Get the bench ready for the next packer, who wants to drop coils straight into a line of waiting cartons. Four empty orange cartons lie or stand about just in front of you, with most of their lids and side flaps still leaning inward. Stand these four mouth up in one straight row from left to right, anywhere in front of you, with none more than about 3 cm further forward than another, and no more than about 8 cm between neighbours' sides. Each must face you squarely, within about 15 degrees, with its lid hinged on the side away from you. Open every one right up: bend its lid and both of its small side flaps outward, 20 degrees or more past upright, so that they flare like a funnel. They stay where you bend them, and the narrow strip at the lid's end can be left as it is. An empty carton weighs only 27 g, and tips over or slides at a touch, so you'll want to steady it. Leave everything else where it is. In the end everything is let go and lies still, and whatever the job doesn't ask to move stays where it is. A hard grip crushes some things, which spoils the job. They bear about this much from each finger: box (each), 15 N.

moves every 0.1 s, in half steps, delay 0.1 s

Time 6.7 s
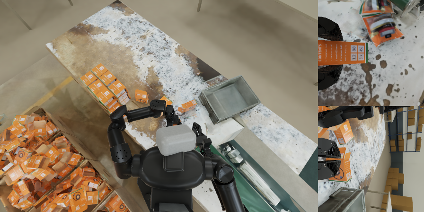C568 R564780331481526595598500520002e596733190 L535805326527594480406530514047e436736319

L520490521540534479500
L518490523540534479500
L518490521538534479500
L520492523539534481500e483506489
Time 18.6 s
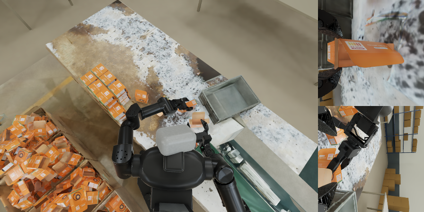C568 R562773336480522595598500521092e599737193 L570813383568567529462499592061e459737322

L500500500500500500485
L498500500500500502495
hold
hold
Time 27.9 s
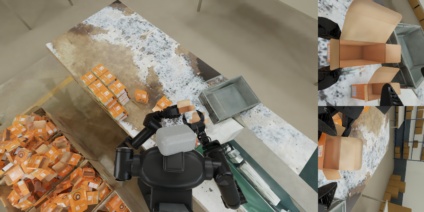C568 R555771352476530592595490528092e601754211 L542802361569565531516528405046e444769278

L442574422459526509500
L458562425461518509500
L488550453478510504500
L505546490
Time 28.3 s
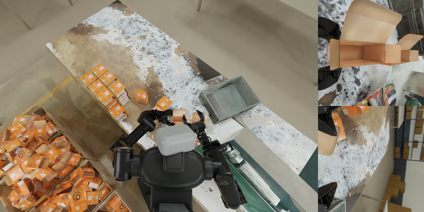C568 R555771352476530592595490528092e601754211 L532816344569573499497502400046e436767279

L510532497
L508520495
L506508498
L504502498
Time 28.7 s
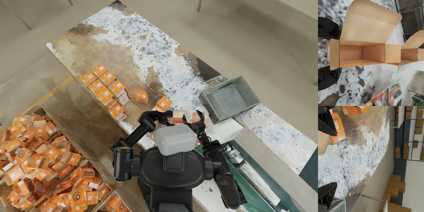C568 R555771352476530592595490528092e601754211 L533822344568573498497501400046e436767279

L506498498
L506498498
L506498498
L504498498
hold
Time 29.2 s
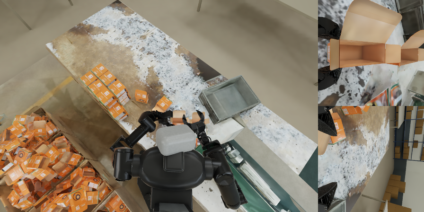C568 R555771352476530592595490528092e601754211 L533822344568573498497500400046e437767279

hold
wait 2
L502500500500500500524
L500500500500500500524
L500500500500500500519
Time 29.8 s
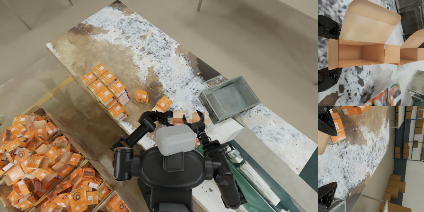C568 R555771352476530592595490528092e601754211 L533822344568573498497500400057e437767279

L500500500500500500508
hold
hold
hold
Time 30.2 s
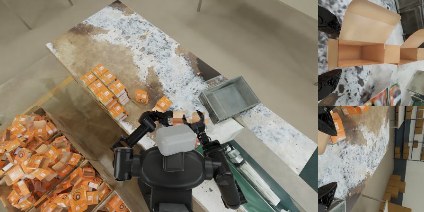C568 R555771352476530592595490528092e601754211 L533822344569573498497500400070e436767279

hold
L488490501
L478478502
L452458506500500504500
L434440507500500506500
L438454523510506523500
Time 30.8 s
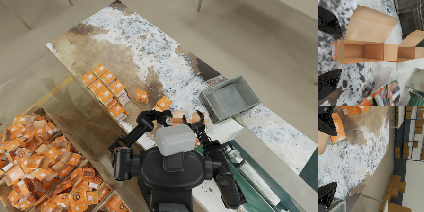C568 R555771352476530592595490528092e601754211 L529818343568573497496499400070e433766279

L451478534515514539500
L465488535516520547500
L461496539516518549500
L455498544518520549500
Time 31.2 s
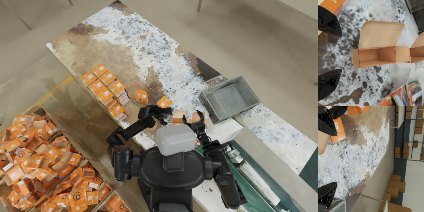C568 R555771352476530592595490528092e601754211 L517811349545589499486506401070e430759293

L451502546518520549500
L446502552518520549500
L446502554518520549500
L443504561520520549500
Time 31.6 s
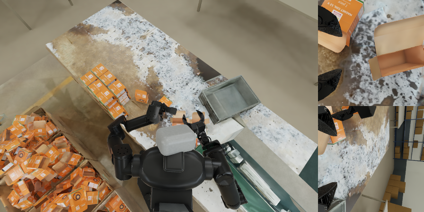C568 R555771352476530592595490528092e601754211 L507812358513599506469510405070e433748308

L439506563520522547500
L435508565520522547500e516444547
L431508570520520547500e520446545
L430506574522522546500
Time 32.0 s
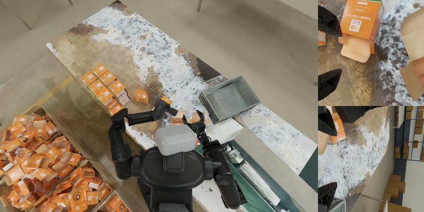C568 R555771352476530592595490528092e601754211 L495813371482596520452509413070e437740317

L428510574522524546500
L427514572522524546500
L427516572524522544500
L444514557519518535500
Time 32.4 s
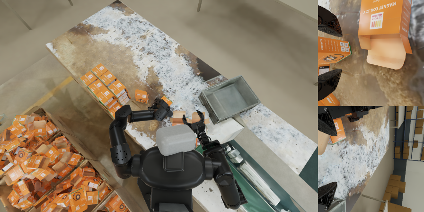C568 R555771352476530592595490528092e601754211 L480816386458581540435504424070e440735321

L457512540512514527500
L480504524507508513500
L493500509
L500496504
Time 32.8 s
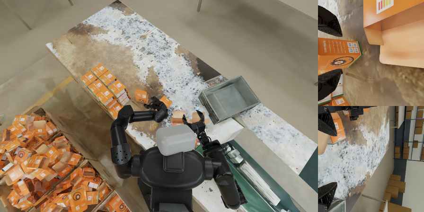C568 R555771352476530592595490528092e601754211 L473818393450571550429500429070e442735321

L500496502e504492506
L500496502
L502496504
hold
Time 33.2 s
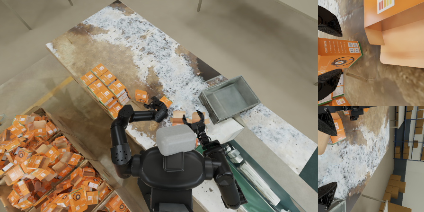C568 R555771352476530592595490528092e601754211 L473818393450571550429500430070e443735321

hold
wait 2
L483518517500500500512
L467538535500500500512
L457548534500498502510
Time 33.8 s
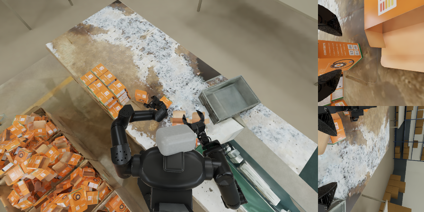C568 R555771352476530592595490528092e601754211 L472820396451571551428501430075e443735321

L464546529
L471538518
L475532510
L483520487
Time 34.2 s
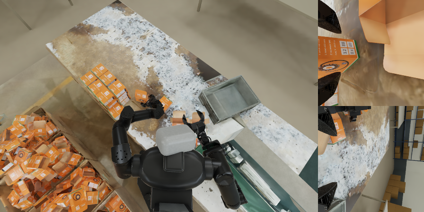C568 R555771352476530592595490528092e601754211 L465828402450570551429500430082e444738320

L490510469
L489504461
L487504459
L489504467
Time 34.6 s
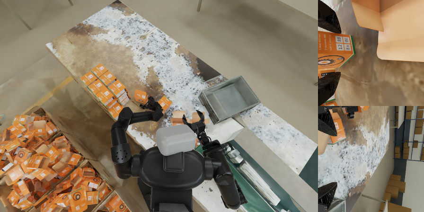C568 R555771352476530592595490528092e601754211 L463829397450570551429501430082e442739318

L492502473
L493502485
L494502494
L494502498
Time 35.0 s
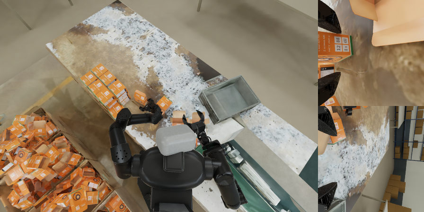C568 R555771352476530592595490528092e601754211 L463829392450570551429500430082e439739318

L496502498
L496502498
L496502498
L496502498
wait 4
L494498498500498500462
